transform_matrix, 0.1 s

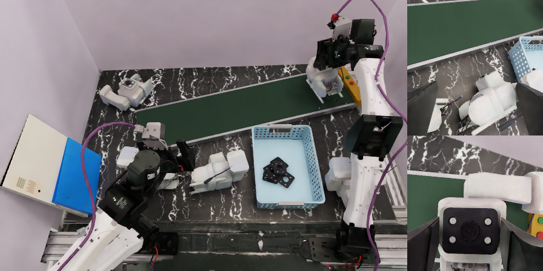R 627 -299 186, 74 29 -61, 36 -93 -1, 65. L 223 195 231, 92 -27 -28, -18 -93 31, 92. Camera -182 65 968, 52 7 -85, 5 -100 -5
right matrix: 0.569 0.356 0.741 0.627 0.211 -0.934 0.287 -0.299 0.795 -0.008 -0.607 0.186; gripper: 0.065
left matrix: 0.348 -0.178 0.920 0.223 0.236 -0.933 -0.270 0.195 0.907 0.311 -0.283 0.231; gripper: 0.092

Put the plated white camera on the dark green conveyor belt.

right matrix: 0.571 0.358 0.739 0.626 0.212 -0.934 0.289 -0.299 0.793 -0.008 -0.609 0.184; gripper: 0.023
